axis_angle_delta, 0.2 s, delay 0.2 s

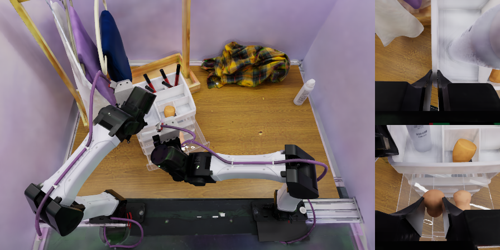R 208 123 210, 87 37 -32, 38 -93 -3, 29. L 265 229 242, 66 26 -70, 36 -93 0, 8. Camera -160 45 958, 50 -1 -87, -1 -100 0

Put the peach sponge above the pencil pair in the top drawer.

right position: 0.0 -0.4 -1.9; rotation: -0.96 0.27 0.00 1.9; gripper: 5.0
left position: -0.1 -0.1 -0.3; rotation: -0.28 0.95 -0.11 0.9; gripper: 0.0
